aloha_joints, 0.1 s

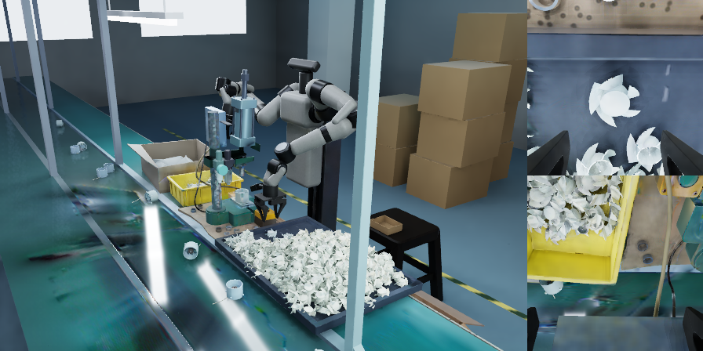R joints 38 97 93 -142 27 -51 -93, 294 -184 293, 29 2 -96, -2 100 2, 89. L joints -53 76 -70 -118 -5 32 -58, 369 278 90, 0 0 -100, -100 2 0, 56. Camera 1281 1545 823, -54 -77 -34, -82 57 0
[-0.923, 1.318, -1.219, -2.062, -0.090, 0.554, -1.016, 0.62, 0.669, 1.699, 1.618, -2.482, 0.477, -0.885, -1.615, 0.99]

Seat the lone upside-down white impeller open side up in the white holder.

[-0.918, 1.315, -1.218, -2.054, -0.095, 0.546, -1.018, 0.62, 0.669, 1.699, 1.618, -2.482, 0.477, -0.885, -1.615, 0.99]
